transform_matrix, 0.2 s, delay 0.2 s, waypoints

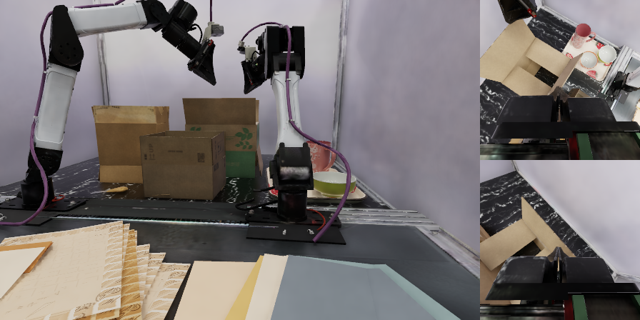R 544 -151 309, 65 63 -43, 74 -66 16, 0. L 325 -65 329, 45 -69 -56, -84 -55 1, 0. Camera -557 -257 250, 97 12 -20, 12 -99 0
right matrix: 0.181 0.736 0.652 0.544 0.418 -0.658 0.627 -0.151 0.890 0.159 -0.427 0.309; gripper: 0.000
left matrix: 0.320 -0.835 0.447 0.325 -0.465 -0.550 -0.694 -0.065 0.826 0.014 -0.564 0.329; gripper: 0.000

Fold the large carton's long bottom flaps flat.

right matrix: 0.171 0.585 0.793 0.585 0.313 -0.795 0.520 -0.156 0.934 0.159 -0.319 0.331
left matrix: 0.342 -0.833 0.435 0.304 -0.482 -0.553 -0.680 -0.081 0.807 0.023 -0.591 0.329
